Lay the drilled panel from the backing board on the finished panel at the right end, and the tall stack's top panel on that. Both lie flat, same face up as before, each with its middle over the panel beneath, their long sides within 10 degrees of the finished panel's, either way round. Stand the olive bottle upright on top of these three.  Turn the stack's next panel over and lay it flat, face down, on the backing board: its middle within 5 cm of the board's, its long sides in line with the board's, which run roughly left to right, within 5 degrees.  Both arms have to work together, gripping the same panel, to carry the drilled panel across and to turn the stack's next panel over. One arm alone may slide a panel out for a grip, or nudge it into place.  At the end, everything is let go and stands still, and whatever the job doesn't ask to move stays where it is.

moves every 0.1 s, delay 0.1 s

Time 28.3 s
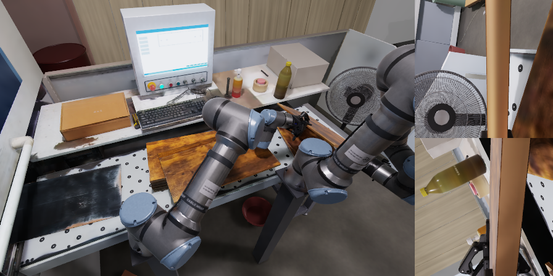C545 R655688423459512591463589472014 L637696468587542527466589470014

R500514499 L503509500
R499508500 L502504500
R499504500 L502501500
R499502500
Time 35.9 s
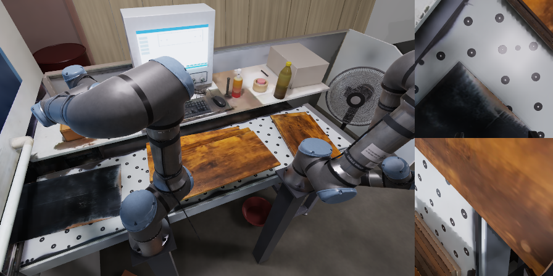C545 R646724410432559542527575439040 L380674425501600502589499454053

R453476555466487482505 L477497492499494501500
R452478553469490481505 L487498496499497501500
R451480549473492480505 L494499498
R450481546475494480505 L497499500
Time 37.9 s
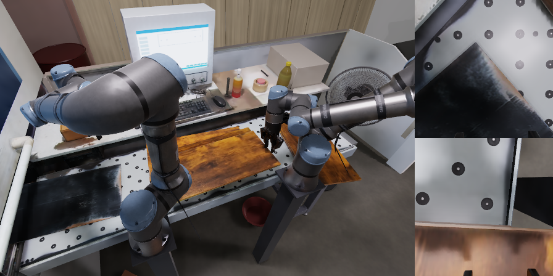C545 R575706432507599487546485412044 L372673423500600500592500461053

R438496453530507486500
R440496448535507490500
R443498442541506495500
R445498437545504500500
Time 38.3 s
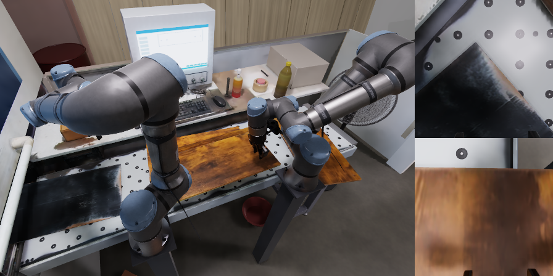C545 R560705422520597509539500408044 L372673423500600500592500461053

R449501433550502507500
R452503430554499513500
R456508433556495520500
R460512435557491525500
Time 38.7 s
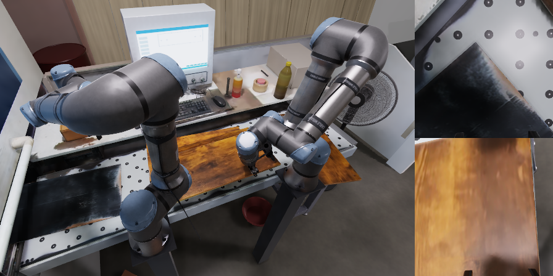C545 R548705407520587546537537415044 L372673423500600500592500461053

R464518443556487530500
R468522449555484533500
R471526457553480535500
R474529463552477537500
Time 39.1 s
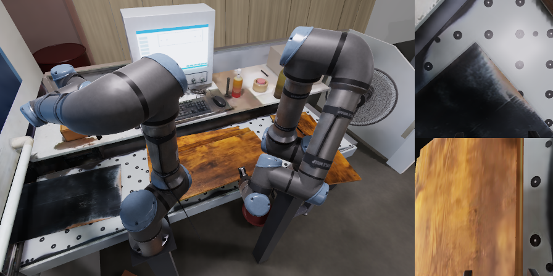C545 R539709393498557582530579446044 L372673423500600500592500461053

R478528471546477534500
R481526476540477530500
R487520483529482523500
R491515488520486516500
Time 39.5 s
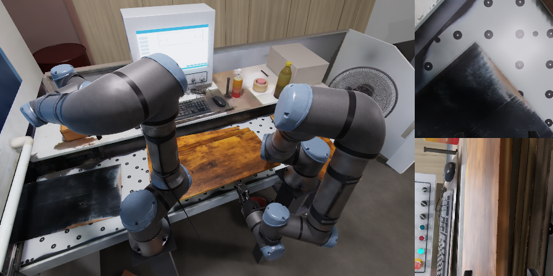C545 R533715386471517594510598485044 L372673423500600500592500461053

R495509493512491510500
R497505496507495505500
R498503498504498503500
hold
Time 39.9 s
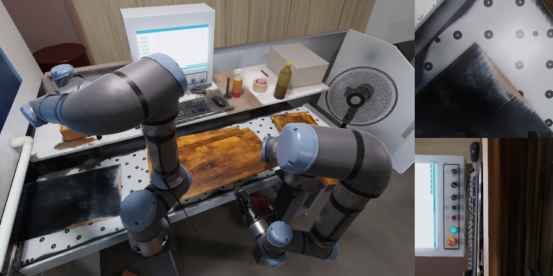C545 R531718384462502592501600499044 L372673423500600500592500461053

hold
hold
hold
hold
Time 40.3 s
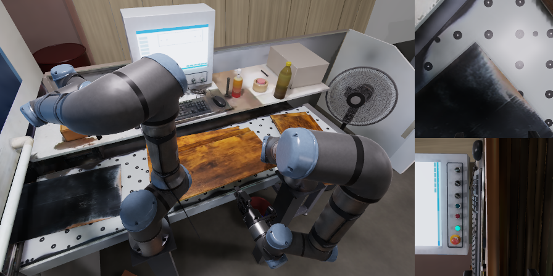C545 R531718383461500592500600500044 L372673423500600500592500461053

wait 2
R498498506
R496498511499500499500
R492496521
R488495530498500499500
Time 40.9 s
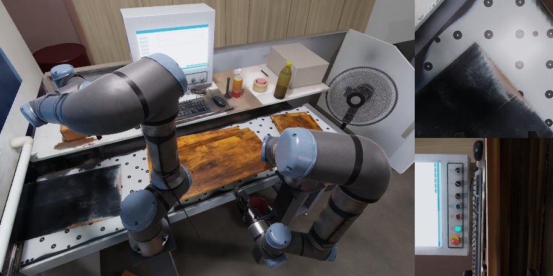C545 R531718384462500592500600500044 L372673423500600500592500461053

R485495536
R484496539498500499500
R484498537
R486499535
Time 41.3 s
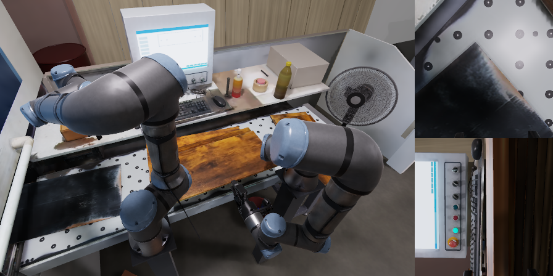C545 R527717392462501592500600499044 L372673423500600500592500461053

R489499527499499500460
R492500520499499500460
R495500513500499500460
R497500507
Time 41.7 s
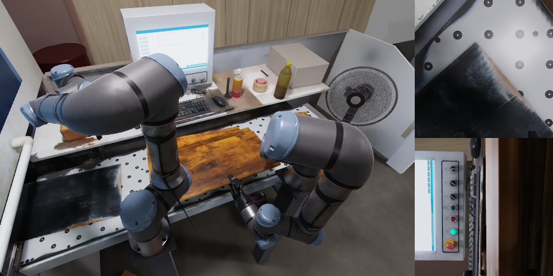C545 R524717399461502592501600498038 L372673423500600500592500461053

R498500504500500500470
R499499502500500500485
R500498502500500500487
R500496501499500500487
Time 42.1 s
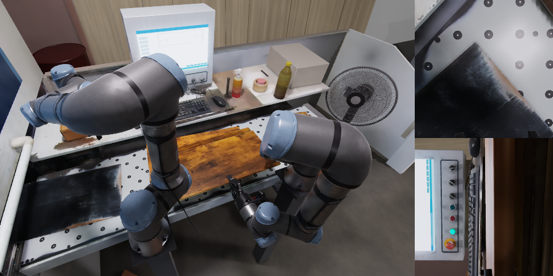C545 R524717401461502592501600498014 L372673423500600500592500461053

R500490501499500499487
R500485500
R500480500498500499490
R500476500497500499490
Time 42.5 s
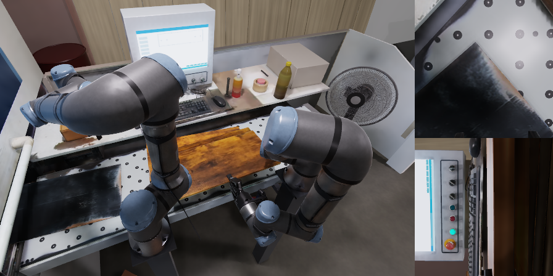C545 R524715401461503592501600497014 L372673423500600500592500461053

R500475501497500499490
R500475501497500499490
R500480501
R500484501
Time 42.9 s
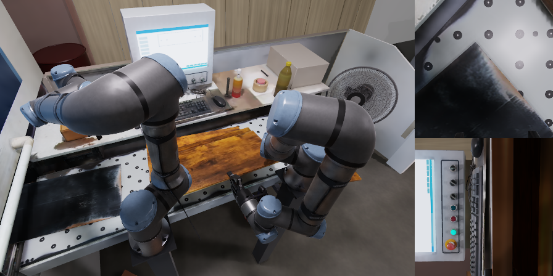C545 R524711401461505592502600495014 L372673423500600500592500461053

R500490501
R500494501
R500496501
R500497500
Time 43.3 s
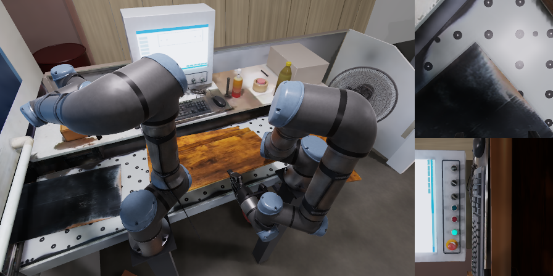C545 R524707401461507592502600494016 L372673423500600500592500461053

R500498500
hold
hold
hold
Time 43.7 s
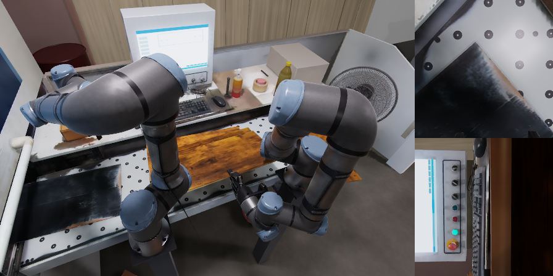C545 R524707401461506592502600494016 L372673423500600500592500461053

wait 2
R498495509498501499490
R496490518496501498490
R493478539491503496490
R490469557487504495490
R490461574482505494490
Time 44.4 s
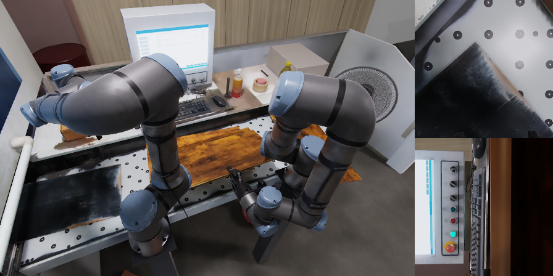C545 R523704405462510592504600491017 L372673423500600500592500461053

R490456586478506493490
R497453591474506492490
R503451593471506492490
R514449593468504491490
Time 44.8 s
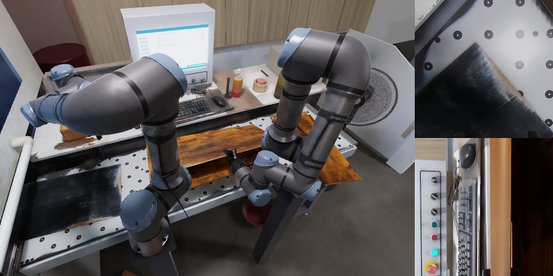C545 R520694424469528591510596473017 L372673423500600500592500461053

R523446592466503491490
R536444588466499491490
R546443584466496491490
R558443578468491491490
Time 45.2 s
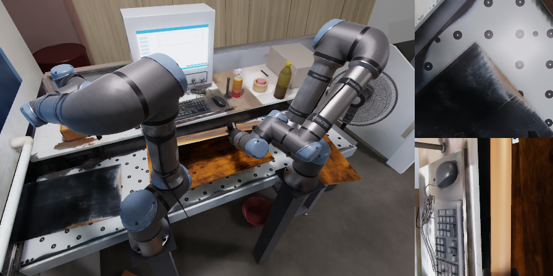C545 R525683445476554580517584448016 L372673423500600500592500461053

R568443574469487492490
R576444566472483492490
R583444561474480493490
R589447554478477494490
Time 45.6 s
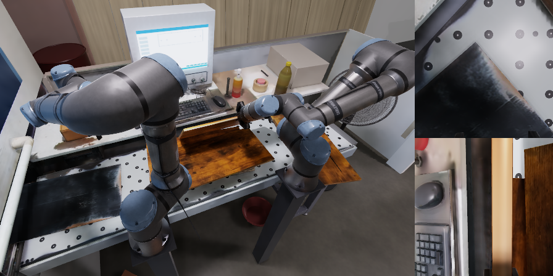C545 R538674461479574564527567431015 L372673423500600500592500461053

R593449549481476494490
R597452545485475495490
R599456541488474495490
R602461538490474495490
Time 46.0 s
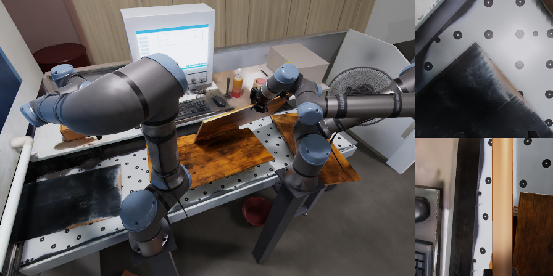C545 R557665471476585546542552425015 L372673423500600500592500461053

R603467536491475495490
R607474535492475496490
R610479534493475497490
R614487533493475498490
